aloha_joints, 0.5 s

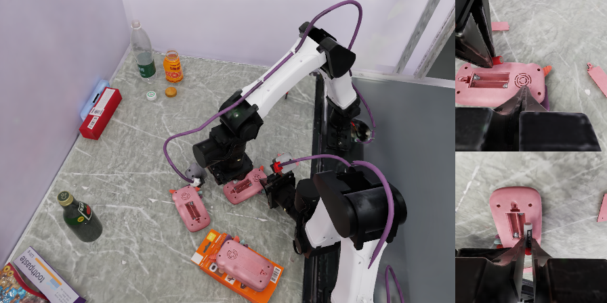R joints 45 121 94 -58 1 4, 273 -31 55, 7 5 -100, 66 -75 1, 9. L joints -66 114 22 79 -19 -5, 207 -40 39, 67 -71 -21, -73 -68 2, 0. Camera 216 461 850, 10 -58 -81, -98 -19 1
[-1.155, 1.995, 0.379, 1.378, -0.324, -0.092, 0.00, 0.785, 2.110, 1.638, -1.015, 0.009, 0.063, 0.11]

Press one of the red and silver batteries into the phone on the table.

[-1.152, 1.983, 0.383, 1.337, -0.312, -0.091, 0.00, 0.804, 2.124, 1.621, -0.978, 0.002, 0.064, 0.00]
